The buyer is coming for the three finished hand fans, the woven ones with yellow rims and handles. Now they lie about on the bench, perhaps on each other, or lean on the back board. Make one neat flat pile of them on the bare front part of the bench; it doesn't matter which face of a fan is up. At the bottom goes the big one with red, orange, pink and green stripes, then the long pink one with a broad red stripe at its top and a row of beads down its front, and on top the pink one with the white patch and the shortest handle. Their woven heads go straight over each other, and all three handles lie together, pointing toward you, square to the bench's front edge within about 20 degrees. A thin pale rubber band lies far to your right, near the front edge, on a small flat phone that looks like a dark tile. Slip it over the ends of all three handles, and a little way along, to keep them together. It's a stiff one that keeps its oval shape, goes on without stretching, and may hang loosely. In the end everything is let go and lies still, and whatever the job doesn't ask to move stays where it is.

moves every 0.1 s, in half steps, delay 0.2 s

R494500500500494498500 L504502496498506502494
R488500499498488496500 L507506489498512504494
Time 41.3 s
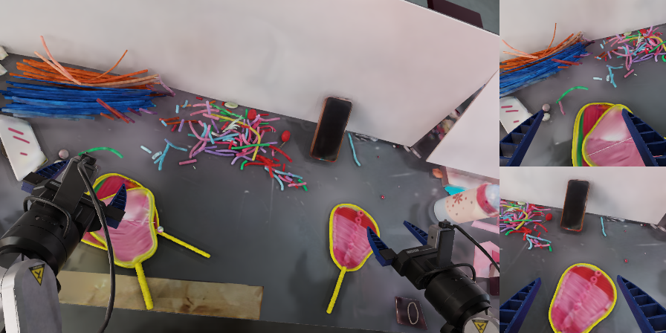C562 R642678298484559579598500520102e644624178 L482680311525558577594503467102e485639195

R476502498495478492489 L516512479494522506482e439474489
R468504499493468489489 L522518468491530509485e425466492
R464504499493464487486 L521522462489536511476
R464504499493464485491 L523522464491536511483
R464504499493464487487 L521520466491536511476
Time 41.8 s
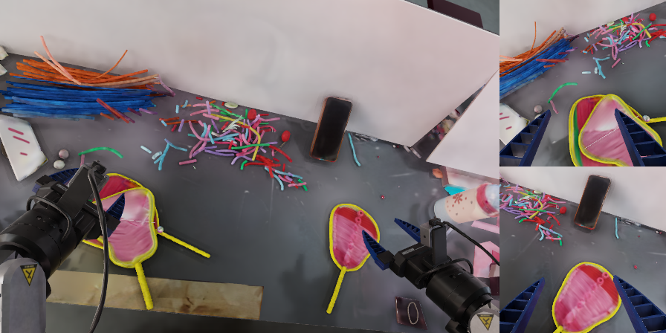C562 R637678298474564573592494538090e651622181 L486682306536563569586506450080e475635194

R464502501495464486491 L523520464491536511484
R466502499493464487487 L522518468491536511476
R462502499493464487491 L524518468491536511483
R464502501495464486488 L520516472495536510484
R462502499493464489491 L520516472497536510491
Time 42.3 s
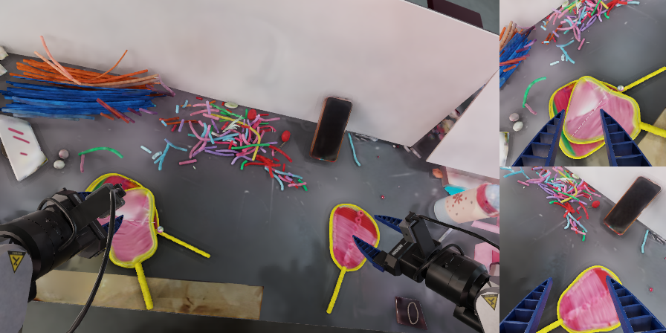C562 R627679297461572557574487566070e662617192 L492687297549572550565508424041e464630197

R464502499493464487487 L518516474497534512495
R464502501495464486491 L518514476499536514500
R464502501493464487488 L516514477501536514500
R464502501493464487491 L514514477503536514500
R464502503495462486487 L514516477501536514500
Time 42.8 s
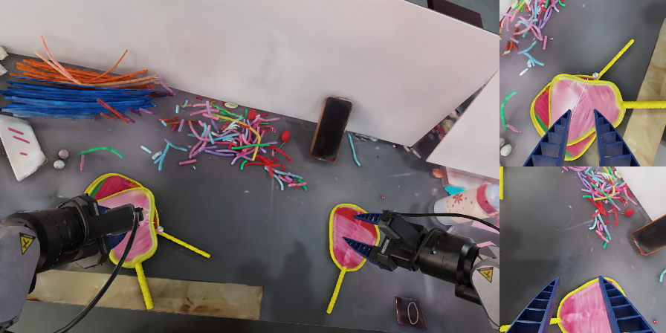C562 R618681296455580538546485587051e667615206 L497691290553579531535513407029e458628203

R464504501495464486491 L514516477501536514500
R464502501493464487487 L514514479503536514500
R464502501493464487491 L514514477501536514500e472478530
R460502503503464490495 L514512479501536512500e469476537
R458504501509464491500e499486542 L513512481501536514500
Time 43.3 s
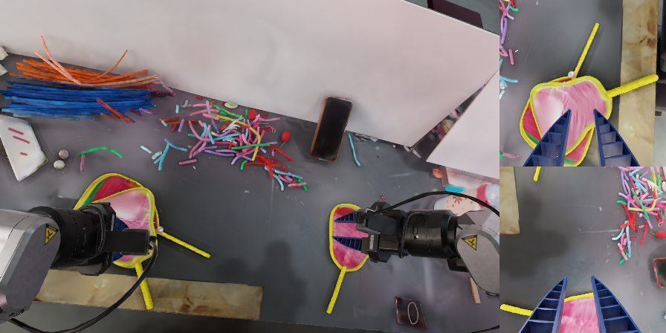C562 R610682295456588518513487598031e668615223 L500695284550585515502517401029e454626209

R460508497511464491500e501482538 L513514481503536514500
R464506499513462491500 L513512483503538512500
R462506497511464491500 L511512483505536510500e482482532
R460506497511464491500 L509512487511536509500e480478524
R460506497511464491500e489492537 L507512481513536509500
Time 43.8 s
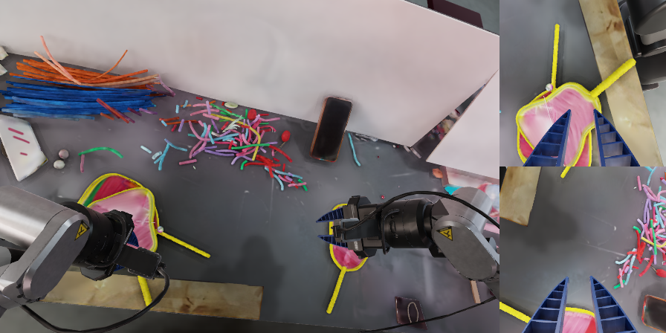C562 R600684295460591511480479596028e666613234 L503698279543590502468517407029e449622217

R460508499511464491500e489490539 L511510483511536507500
R464508501513462491500 L509510485511536507500
R462508499511464491500 L507510487513536507500
R462508497511464491500 L507510487511536507500
R460508497511464491500 L507510489511536507500e492490521
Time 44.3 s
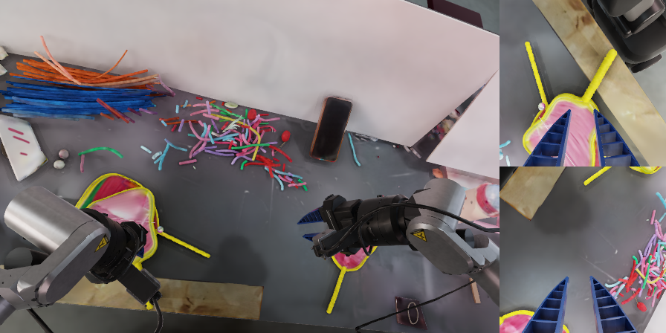C562 R591686295464593509448472581028e662613242 L505701275536593498438523425029e447620221

R464508497511468491500e483488537 L505510492510532505500e491488519
R470506498509472493500e487484535 L503508490508528505500
R480506500507476493500 L505506492506522506500
R486504501504488498500 L504502496504512502500
R488502499502490498500 L504502498504510502500
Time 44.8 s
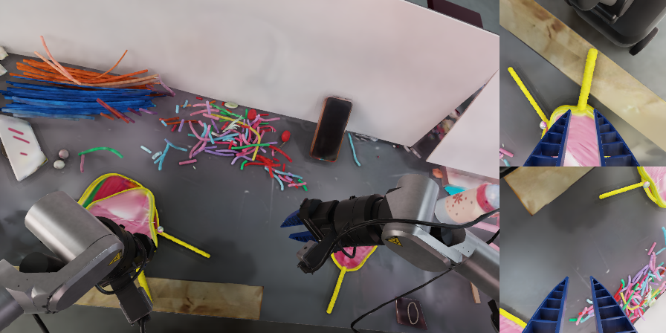C562 R583688294469595508425470559028e658612250 L506704272530595497418524447029e446618224

R488502501504488496500e493488519 L502504496504512502500
R486502499504488498500e494486521 L504504494502512502500
R490504501504490498500 L502502498504512502500
R492504501504490496500 L502502498504512502500
R488502499504490498500 L502502498502510504500
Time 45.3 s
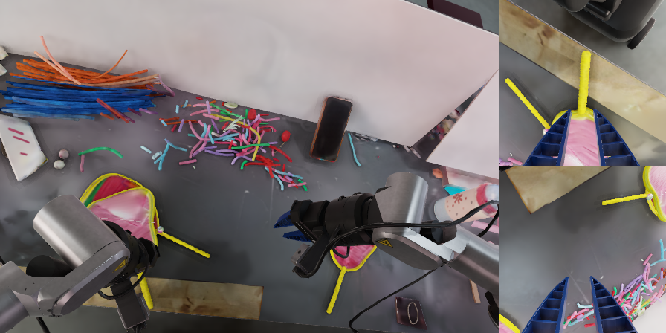C562 R579688294470595508419470551028e656611254 L507705271528596497414524456029e446618225

R490502499504492498500 L502502498502508502500
R494502500
Re501490508
Re502490506
hold
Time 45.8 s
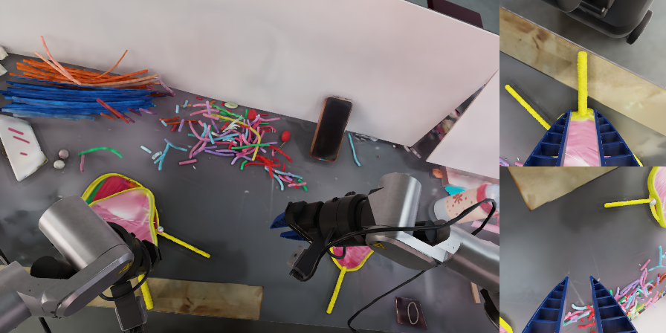C562 R577689294472596508416471545028e654611255 L507705271527596498410524463029e446618226

hold
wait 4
R496502498502494502500 L502508500
R490502499504490502500 L504514500
R480506498506482500500 L508530501
R468506499510472501500 L512540503502500502500
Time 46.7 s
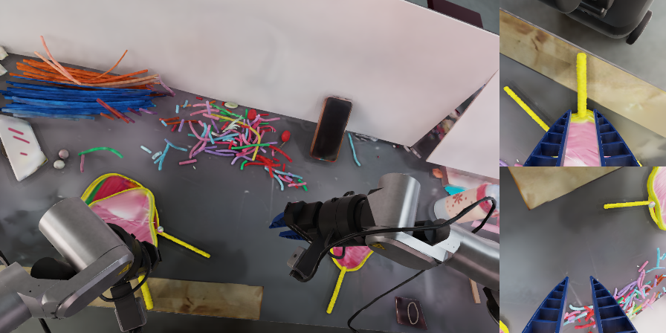C562 R577689294471595509414470542028e654610256 L507706270527596497410524463029e446619226

R464506499512468503500 L512538503502500502493
R466508499512470501500 L510528501500500500493
R464508499512470501500 L504516504500500500491
R462508499512468501500 L502506504500500500494
R464508499512468501500 L502500504500500500492
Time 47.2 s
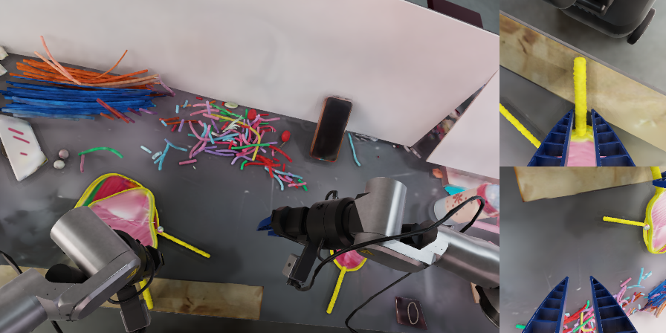C562 R569691294468594510407467516028e651611258 L509714270526597498410523464022e450623225

R462508499512468501500 L502500504500500500495
R462510499514468501500 L502500502500500500485
R460512499514468503500 L500500502500500500487
R462512497510468503500
R462512497510470503500
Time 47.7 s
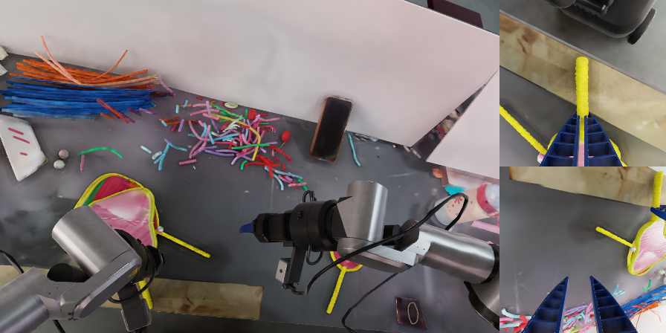C562 R560693294464592511408466484028e646612261 L510714270526597498410523464005e450624226

R460512499511470507500 L500490502
R458514497509468509500 L500480502
R460516499509470507500 L496460502
R458516499509470509500 L494446500
R462516497507472509500 L465456495
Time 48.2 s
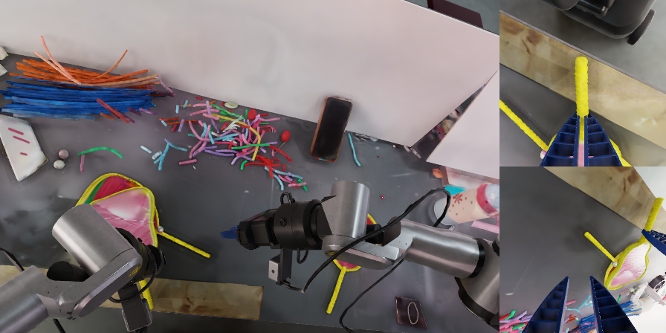C562 R549696293456589508419463454028e642613263 L510711270526597497410523464005e449622226

R470516498505476508500 L441472489
R474512500504480506500 L437484485
R474512502504482506500 L439490485
R470512498504480506500 L433494485
R470512498504480506500 L422496484
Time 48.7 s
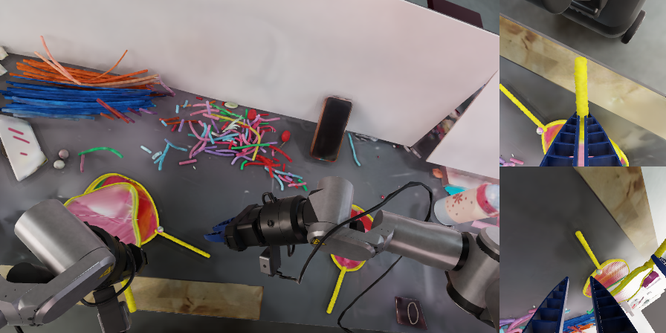C562 R542700292449586502433461436028e637614265 L501703269526597498410523464005e442613223

R470512500505480508500 L424496482
R470512500505480508500 L424496482
R474512500504482506500 L430496484
R480506502502490504500 L453498488
R484504503502492504500 L461498491
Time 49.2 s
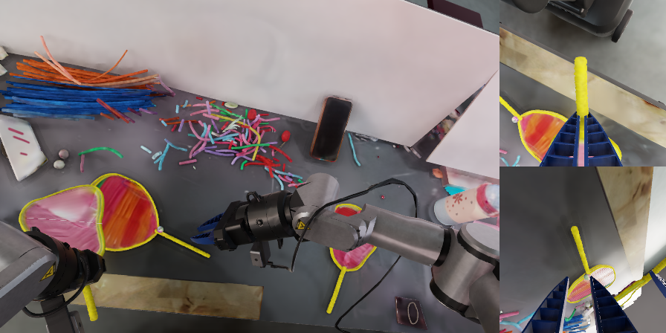C562 R534703292444582495450461423028e630616267 L484702265527596498410524465005e436599218

R484504501502490504500 L463498493
R484504499502492504500 L463498493
R486502499502492504500 L471498492
R490502499500494502500 L475498494
R492502501500496502500 L480500496
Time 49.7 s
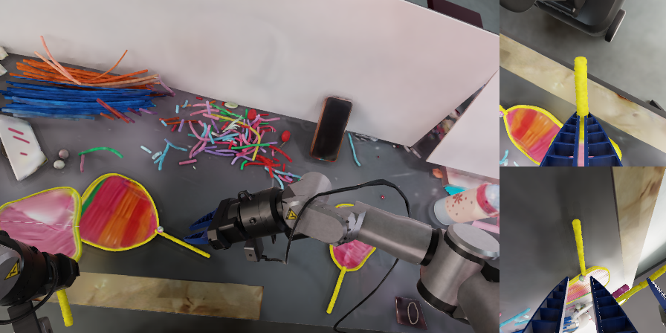C562 R530705292442581491460462417028e625618267 L473701262526596498410524464005e435592217

R492502501 L484500497
R492500501500498502500 L486498497
R492500499 L488498497
R494500498500496502500 L488500497
R494500498 L488500499
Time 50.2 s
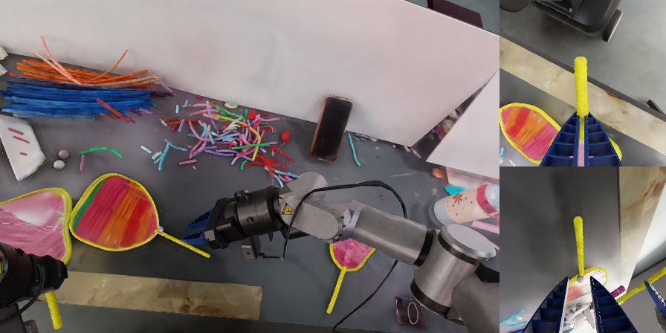C562 R528705292441580489464462415028e622619266 L469701261526597498410523464005e434590216

R494500500 L490498499
R494498500 L494498500
hold
hold
hold
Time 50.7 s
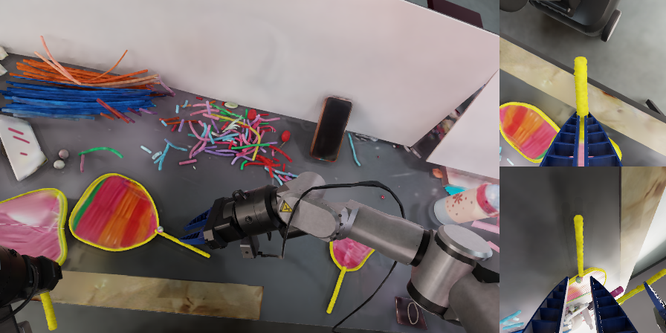C562 R528706292441580488465462414028e621619266 L467701261526597497410523464005e434589216

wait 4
R496506498
R492512497
R481524493500500500495
R473534492500500500495
R475532492500500500494
R482524495
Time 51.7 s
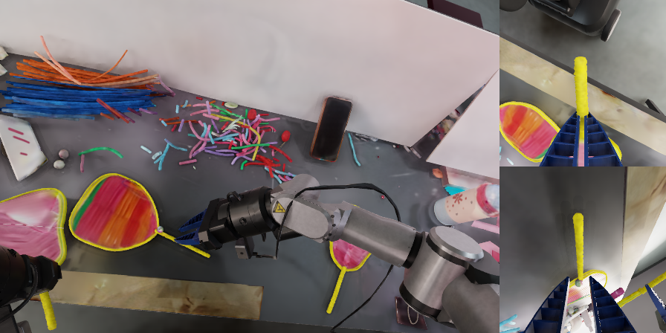C562 R525709291441580488466462414025e617621265 L467701261526597498410523464005e434589216

R490514499498500500493
R496506500498500500494
R500502502500502500490
R500500500500500500493
R502502500500500500488
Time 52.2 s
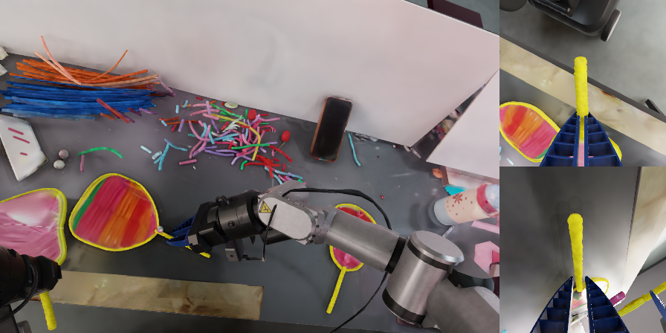C562 R521713290440579488466461414014e611623264 L467701261526597498410523464005e434589216

R502502500500500500491
hold
hold
R504490498
R508480497
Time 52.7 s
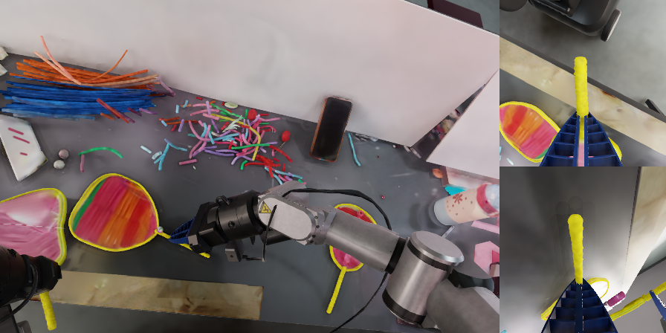C562 R521713290441579488466461414000e612623264 L467701261526597498410523464005e434589216

R519466492502500500500e548476520
R529456488502502500500e562468521
R549468480502514498500
R558482475502530498500
R565492463500534500500
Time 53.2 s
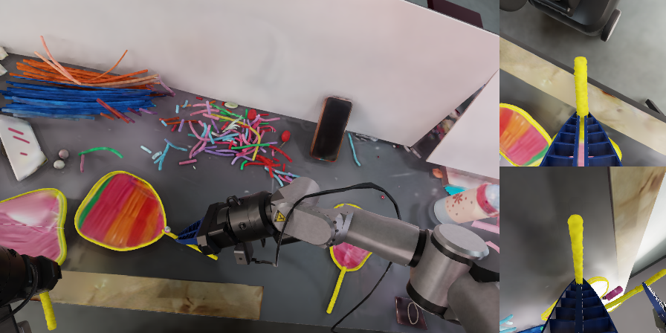C562 R526706289440579491462461416000e622619266 L467701261526597498410523464005e434589216

R567494457498534502500
R541498467498518500500
R538496471498520500500
R550492476500532500500
R542502473498522500500
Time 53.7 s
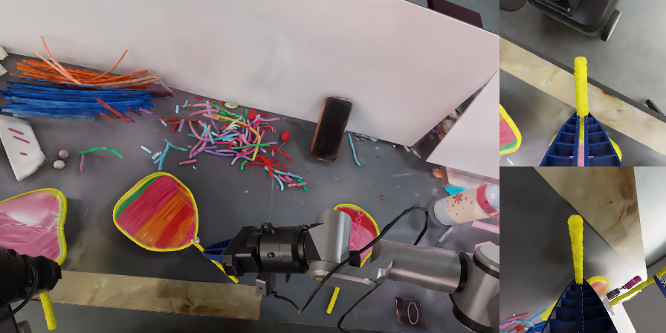C562 R540704283440580507441462429000e642619257 L467701261526597498410523464005e434589216

R540500471498522502500
R554496474500532500500
R542502473498524500500
R540502471498524502500
R556500471500532500500
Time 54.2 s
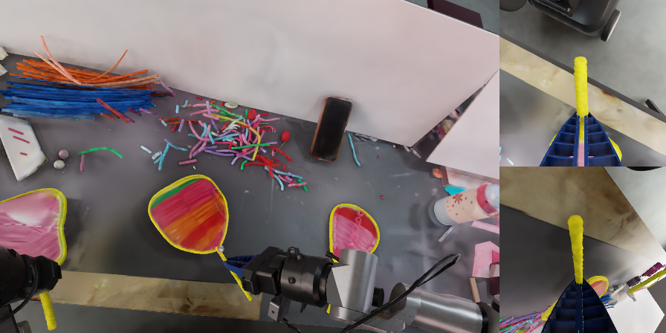C562 R552703277444580522425463445000e652625238 L467701261526597498410523464005e434589216

R544506468496522498500
R540504469496524500500
R554502472500532500500e500506376
R541508467498524500500e493506390
R542506469496526500500
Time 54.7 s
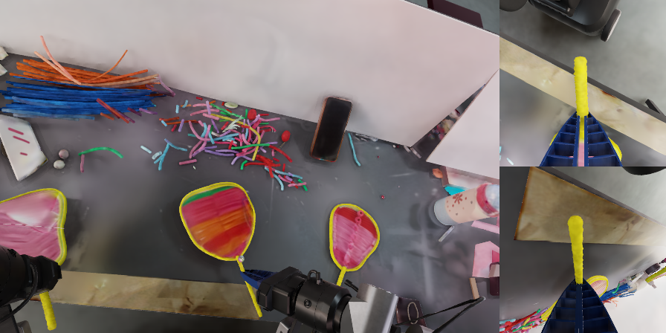C562 R563703272450580535415463464000e656627218 L467701261526597498410523464005e434589216

R554504468500530500500
R545508466498526500500
R549510464494530502500
R548506470498528502500
R547510466498526500500
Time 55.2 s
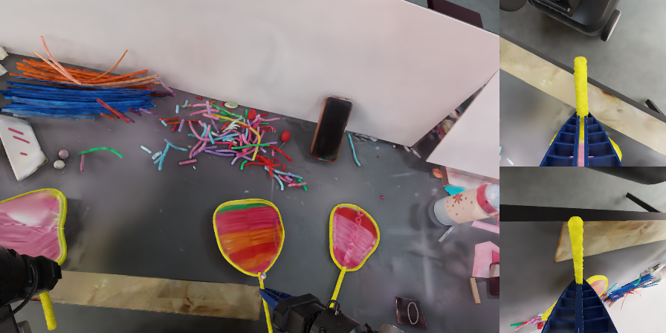C562 R574704264459580543409463482000e649627187 L467701261526597498410523464005e434589216

R528506480498516500500e451480444
R523506484498512500500
R523502488500514500500
R523504484500512498500e459482463
R519504486500510500500e457484467
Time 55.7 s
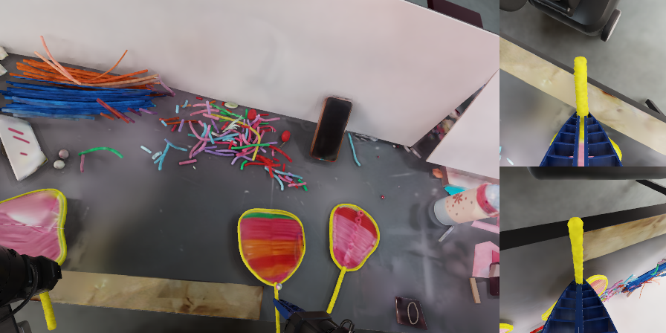C562 R583705258467580550408462499000e636621168 L467701261526597498410523464005e434589216

R517504489498510500500
R515504491498508500500
R509502493500506500500
R509502493500506500500e465492483
R509504491e458492481
